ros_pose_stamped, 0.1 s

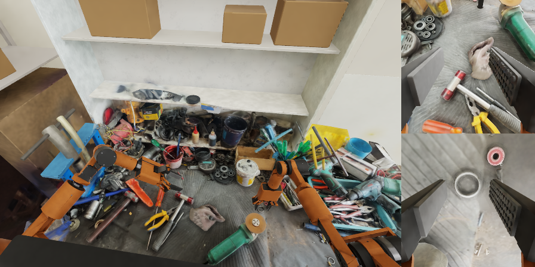R 510 -228 25, 0 0 -100, 7 -100 0, 48. L 471 159 225, 18 -68 -71, -97 -26 0, 51. Base. Head 8 44. Camera 55 10 927, 71 10 -69, 14 -99 0
right_pose: {position: {x: 0.5104, y: -0.2276, z: 0.0252}, orientation: {x: 0.999, y: 0.034, z: 0.001, w: 0.001}}
right_gripper: {position: 0.0479}
left_pose: {position: {x: 0.4713, y: 0.1585, z: 0.2250}, orientation: {x: 0.733, y: -0.561, z: 0.304, w: 0.235}}
left_gripper: {position: 0.0506}
base: {forward: 0.0000, left: 0.0000, turn_left: 0.000}
head: {pan: 0.138, tilt: 0.768}

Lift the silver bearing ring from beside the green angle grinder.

right_pose: {position: {x: 0.5109, y: -0.2266, z: 0.0230}, orientation: {x: 0.999, y: 0.034, z: 0.002, w: 0.001}}
right_gripper: {position: 0.0498}
left_pose: {position: {x: 0.4715, y: 0.1582, z: 0.2251}, orientation: {x: 0.733, y: -0.562, z: 0.304, w: 0.235}}
left_gripper: {position: 0.0522}
base: {forward: 0.0000, left: 0.0000, turn_left: -0.001}
head: {pan: 0.137, tilt: 0.766}
